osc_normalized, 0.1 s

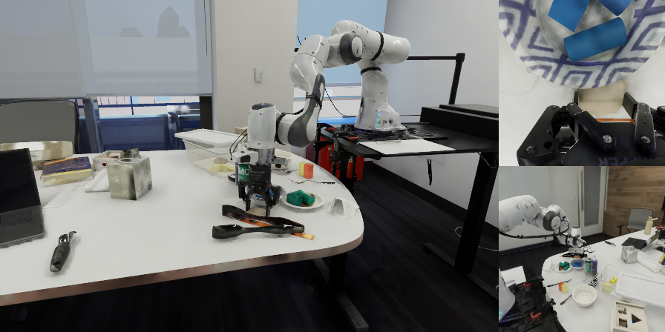R 632 402 7, 6 7 -100, -76 64 0, 69. Camera 854 1323 476, -20 -93 -31, -98 21 0

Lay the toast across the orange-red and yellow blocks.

[0.010, 0.020, 0.042, 0.000, 0.000, 0.000, 0.36]
